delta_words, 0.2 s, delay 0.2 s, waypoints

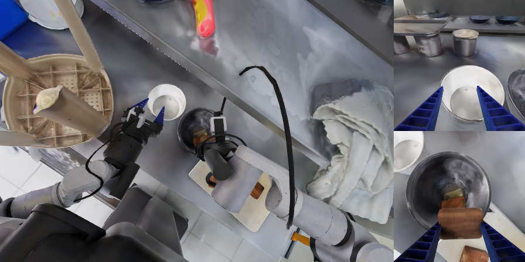R 168 636 71, 2 92 40, 99 -6 9, 65. L -27 639 200, 43 26 87, 90 0 -44, 58. Camera 760, 18 97 17, 98 -18 0

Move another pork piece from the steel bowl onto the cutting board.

R right 14 up 2 near 31 tipnear 1 cw 5 close 2 L right 0 open 1
